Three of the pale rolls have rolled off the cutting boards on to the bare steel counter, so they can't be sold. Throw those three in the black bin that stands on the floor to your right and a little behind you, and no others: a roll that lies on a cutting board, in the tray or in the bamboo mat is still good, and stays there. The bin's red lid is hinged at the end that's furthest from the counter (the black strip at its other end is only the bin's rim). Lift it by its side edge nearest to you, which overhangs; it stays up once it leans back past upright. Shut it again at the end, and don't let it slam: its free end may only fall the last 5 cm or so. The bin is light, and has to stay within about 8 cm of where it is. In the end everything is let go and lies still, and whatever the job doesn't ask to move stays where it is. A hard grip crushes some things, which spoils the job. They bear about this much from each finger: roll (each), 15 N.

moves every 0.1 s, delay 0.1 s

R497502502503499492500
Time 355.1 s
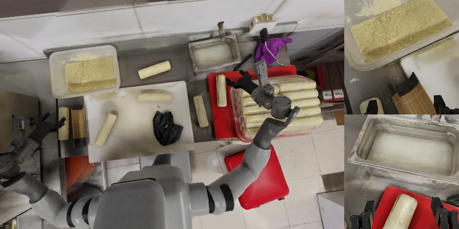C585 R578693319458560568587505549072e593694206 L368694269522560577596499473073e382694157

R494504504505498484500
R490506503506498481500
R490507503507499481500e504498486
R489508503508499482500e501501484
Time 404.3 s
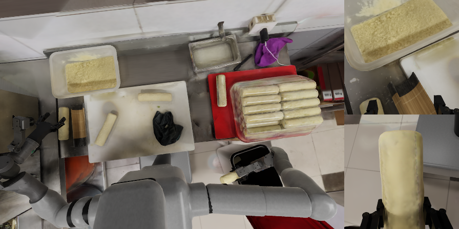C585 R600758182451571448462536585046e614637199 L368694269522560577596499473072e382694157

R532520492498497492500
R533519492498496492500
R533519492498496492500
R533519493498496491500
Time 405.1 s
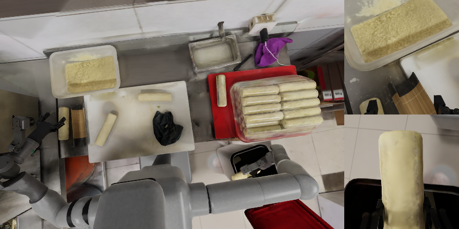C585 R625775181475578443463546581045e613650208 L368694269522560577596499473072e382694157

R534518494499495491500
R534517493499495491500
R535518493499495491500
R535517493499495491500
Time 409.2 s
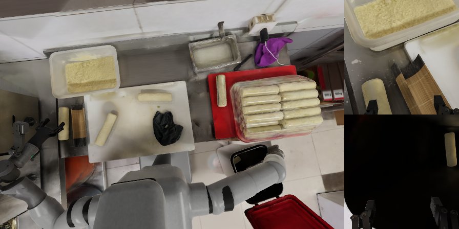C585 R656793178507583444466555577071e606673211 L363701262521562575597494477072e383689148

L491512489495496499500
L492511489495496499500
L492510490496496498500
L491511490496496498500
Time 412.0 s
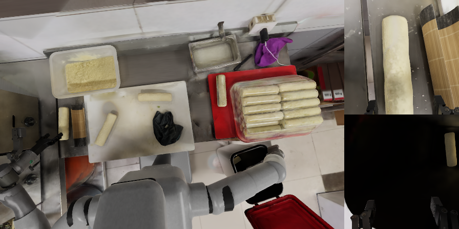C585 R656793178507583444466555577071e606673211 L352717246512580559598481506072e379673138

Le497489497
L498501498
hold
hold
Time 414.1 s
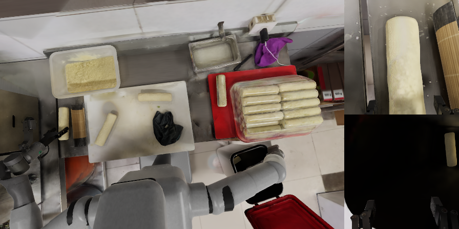C585 R656793178507583444466555577071e606673211 L351730254512581557598481506072e372667144

L502510508500501500495
L502511508500500500492
L502509506500500500492
L502507505500500500492e495494505
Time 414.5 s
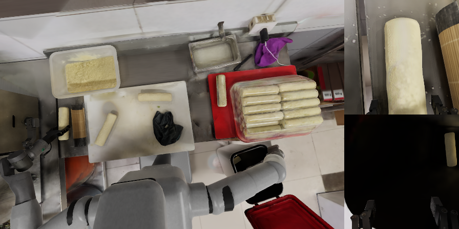C585 R656793178507583444466555577071e606673211 L352734257512581557598481506063e371667146

L501505504500500500492e496493504
L501504501500501500492
L501502500500501500492
L501502500500500500492
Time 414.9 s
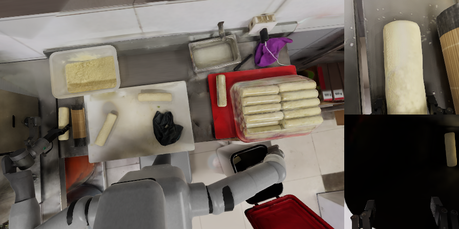C585 R656793178507583444466555577071e606673211 L352735259513581558598481505053e370665147

L500502499500500500492
L499502499500500500492
L499495499499500500492
L498489499499499500492
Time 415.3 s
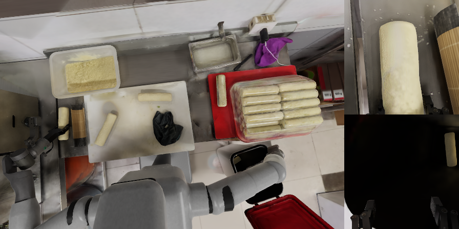C585 R656793178507583444466555577071e606673211 L353734259513581558598481505044e370665147

L499486500500500500492
L502483502501501500492
L502488502501500500495
L502487502501500500506
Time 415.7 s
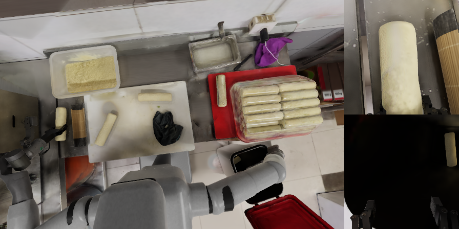C585 R656793178507583444466555577071e606673211 L352730258512581557598481506043e370664147

L502485502e498491499
L502482503e498489499
L501483501
L501483501
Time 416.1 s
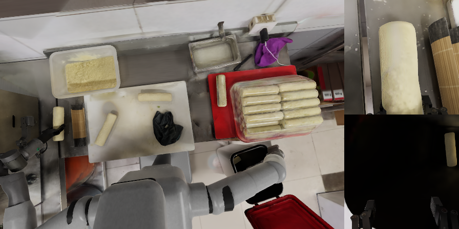C585 R656793178507583444466555577071e606673211 L352724258512581557598481506043e369662146

L502482503
L503483502
L503482502e498489499
L503487502e498488499
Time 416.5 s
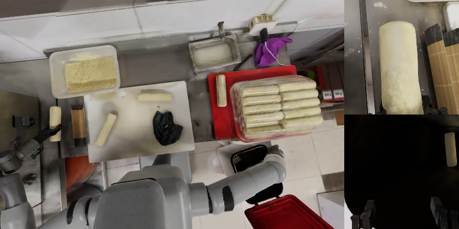C585 R656793178507583444466555577071e606673211 L352718258513581557598480506043e369661146

L501489501
L502488501
L502489503
L503494503
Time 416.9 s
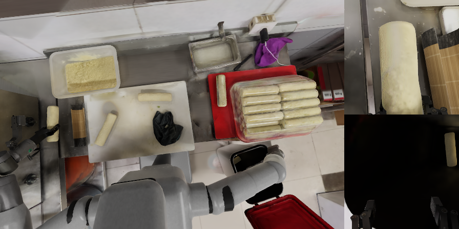C585 R656793178507583444466555577071e606673211 L352715258512581557598481506043e369659146

L503497502
L502498502
L502498502
L502497502
L502498502
L501499501
hold
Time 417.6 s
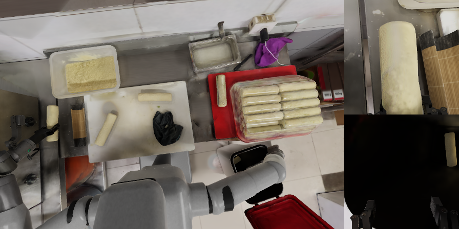C585 R656793178507583444466555577071e606673211 L352714258512581557598481506043e369659146

hold
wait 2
L515489502505501496500e505508494
L549462506514503487500e518529485
L577440508522507480500e528548483
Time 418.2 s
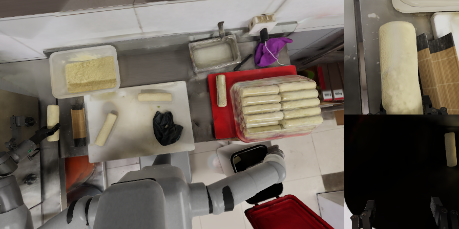C585 R656793178507583444466555577071e606673211 L360708259520575563596473502043e372664144

L568444507520508484500e525544490
L532472504510504493500e513523497
L508492502503501498500
L501500500
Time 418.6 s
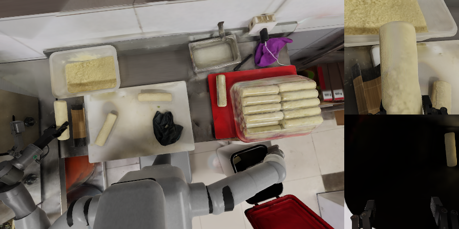C585 R656793178507583444466555577071e606673211 L377694261534559573591460490043e378675141

hold
hold
L501501501e501502500
L503501503501499498500e501504501
L506503506502499497500e502507502
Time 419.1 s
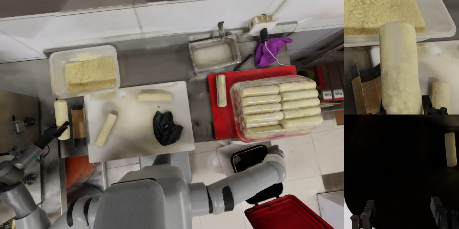C585 R656793178507583444466555577071e606673211 L378695262534558574591459490043e378676141

L511504510503500495500e502510504
L517504514504501493500e502513507
L520504518505500492500e503516509
L524504521506500490500e504519511
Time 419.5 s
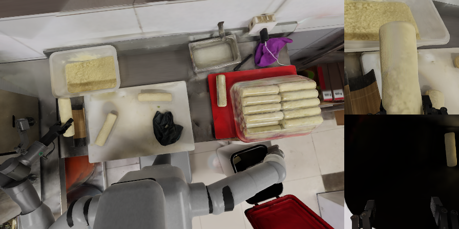C585 R656793178507583444466555577071e606673211 L383696267539551577587452488043e380680143

L530502524506501489500e505521514
L535501527506501487500e505523517
L540498530506501486500e506524520
L545496531506502485500e507524523
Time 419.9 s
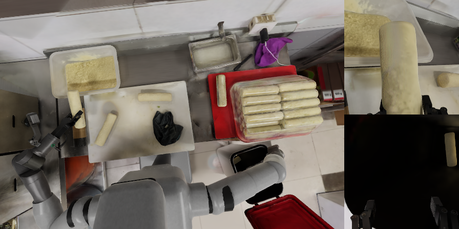C585 R656793178507583444466555577071e606673211 L396697278546537580577439483043e382689150

L552493531506503484500e507524526
L557490531505504484500e508524529
L562487530504505484500e508523532
L568483528503506483500e508521535
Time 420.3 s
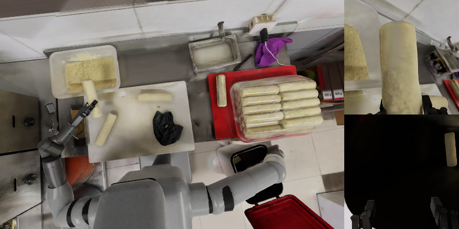C585 R656793178507583444466555577071e606673211 L417694290556520580561425476043e384698160

L572481525502507484500e508519538
L577479520500509485500e508516540
L580478514499510486500e508513542
L583478508498511488500e509510543
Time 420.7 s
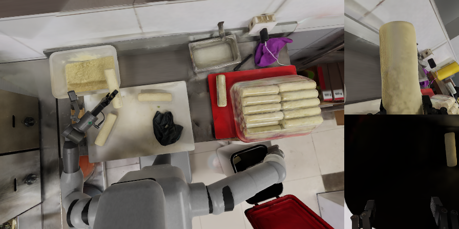C585 R656793178507583444466555577071e606673211 L447687299567506574540413471043e388705176

L584479501497513490500e509507544
L585480493496514493500e509504545
L582484487494514495500e509500544
L580488479494514497500e508497542
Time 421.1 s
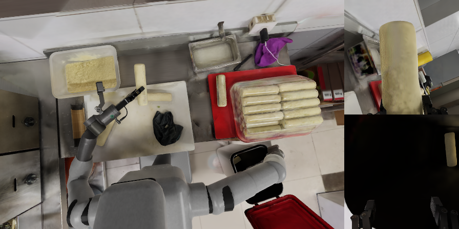C585 R656793178507583444466555577071e606673211 L479680298579503561525407473043e391706192

L575493473494514500500e508494540
L569498468494515503500e508492539
L562501465495514504500e508490537
L555507465495512505500e507489533
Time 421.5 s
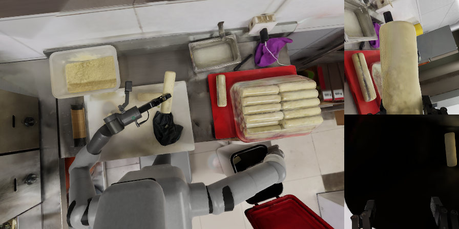C585 R656793178507583444466555577071e606673211 L507680288589510545522405477043e394704207

L547512464495512507500e507489530
L539513465495511508500e506488527
L530514470496508508500e505489523
L523514474498507507500e504490518
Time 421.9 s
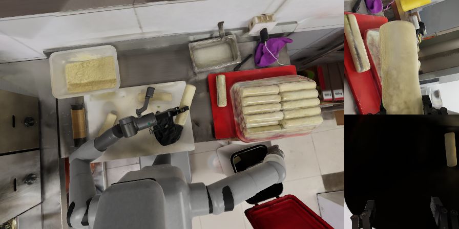C585 R656793178507583444466555577071e606673211 L523686275592522532529406482043e396700218

L518511478498506505500e503492514
L512509484498504504500e503493511
L507506490499503503500e502496507
L503502495e501498503
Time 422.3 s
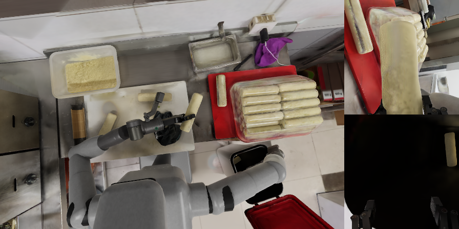C585 R656793178507583444466555577071e606673211 L528690268592529525533407483043e397697222

L501500498
hold
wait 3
R486494499502501505500
R472487499503502510500
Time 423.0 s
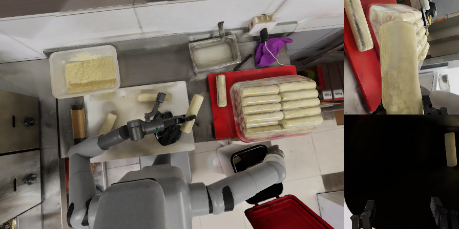C585 R654793178504583445464553577071e607671211 L528690268593529525534408482043e397697223

R467483499504503512500
R465484500504502512500
R466483500504501511500
R466483502505502511500
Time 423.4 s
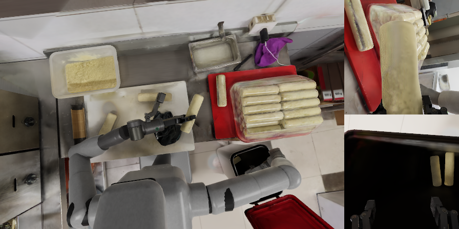C585 R641786177490585449458543580071e611659209 L528690268593529525534408482043e397697223

R466482502505502510500
R466482501504500510500
R466483502504500510500
R466483502504500510500
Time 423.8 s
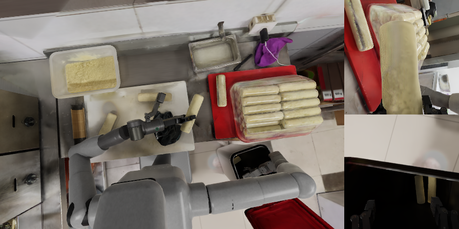C585 R627779176477585454453532582071e613649206 L528690268593529525534408482043e397697223

R467482502503500510500
R467481502503500510500
R467481503503500509500
R467481503503499509500
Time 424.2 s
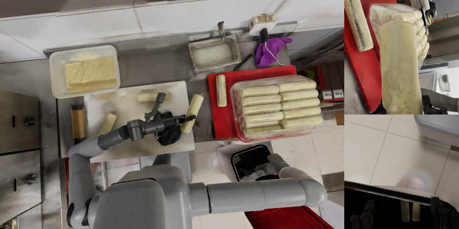C585 R614771176465583456449523583071e614641203 L528690268593529525534408482043e397697223

R467482504503499509500
R461477506503499511500
R456472507503498512500
R454470510503497511500e496475496
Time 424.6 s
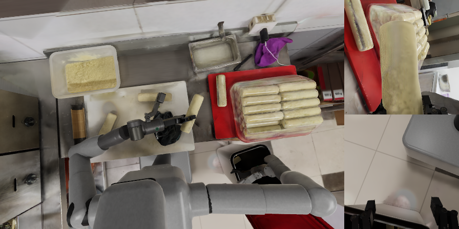C585 R598762177454578458445512583071e613633200 L528690268593529525534408482043e397697223

R455469512503496510500e495475498
R454465512502496509500
R454462514502495508500
R455461519502494507500
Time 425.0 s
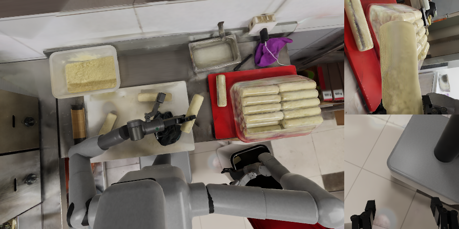C585 R580749182447573457439502579071e611623197 L528690268593529525534408482043e397697223

R456461522503494506500
R458461525503494506500
R461461527503493505500
R467464532503492504500
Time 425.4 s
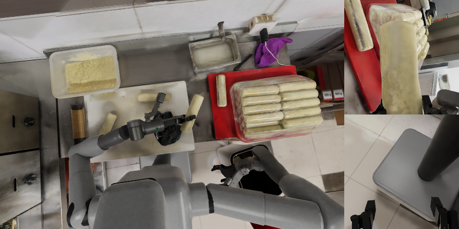C585 R563733192445570455433495574071e608614195 L528690268593529525534408482043e397697223

R472467535504491504500
R481475534505492503500
R488481532505494502500
R491483531504495502500
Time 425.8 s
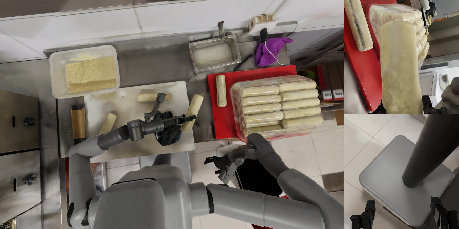C585 R554722205446570453427488567071e606611196 L528690268593529525534408482043e397697223

R494485533505495501500
R496487534506496501500
R496487535505496501500e506513501
R497487535506497501500e508516499
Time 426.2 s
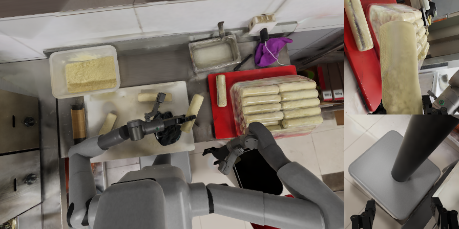C585 R552716217447571454423483562071e607612197 L528690268593529525534408482043e397697223

R497486538508498501500
R498485537507498501500
R497480542510498501500
R497476546513499500500
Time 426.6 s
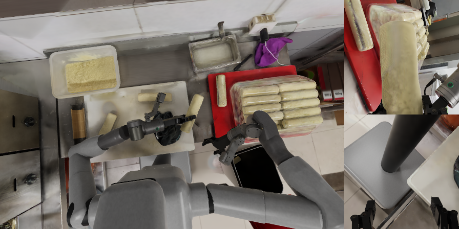C585 R550710232447575460422475557071e608616198 L528690268593529525534408482043e397697223

R496467548516499499500
R495460548519499498500
R494455545521499497500
R493453542521499496500e500499488
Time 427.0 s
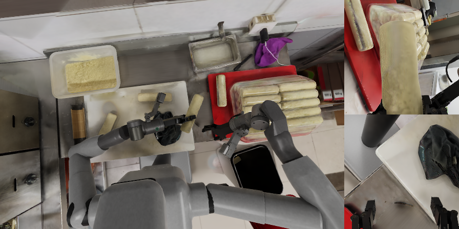C585 R548695251449583479421464549071e608616197 L528690268593529525534408482043e397697223

R488455541519499495500e502505499
R482456543517499494500
R482470533511499495500
R484484522506498498500
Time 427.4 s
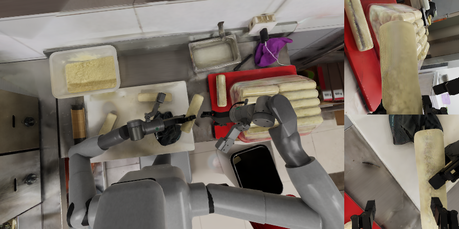C585 R542679267456590499417460539071e608616198 L528690268593529525534408482043e397697223

R488493515503498498500
R491495512503499498500e493486511
R493496510e493486508
R496496508501499498500
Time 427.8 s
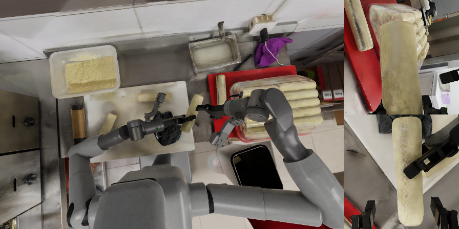C585 R538676272458591501416460536071e607613203 L528690268593529525534408482043e397697223

R496497506
R497498504501500499500
R497498504
R497498505501499499500e500502506
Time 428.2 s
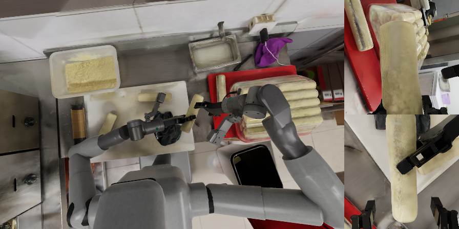C585 R536675274459591502415460535071e605611206 L528690268593529525534408482043e397697223

R496498505e501503507
R496499505
R498499503
hold
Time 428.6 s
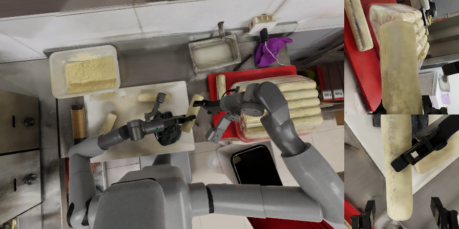C585 R535675276459591502415461534071e605611208 L528690268593529525534408482043e397697223

hold
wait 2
R495514500501500500495
R492525500501500500495
R491527496499500500494
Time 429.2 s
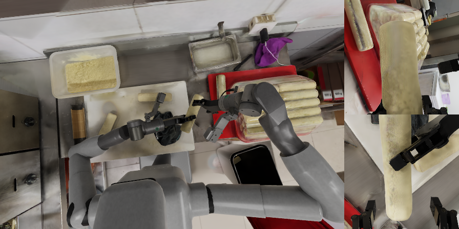C585 R534679276459591504415460533068e605612209 L528690268593529525534408482043e397697223

R493522497499500500494e506516507
R496515498e506516506
R496508498
R497505499
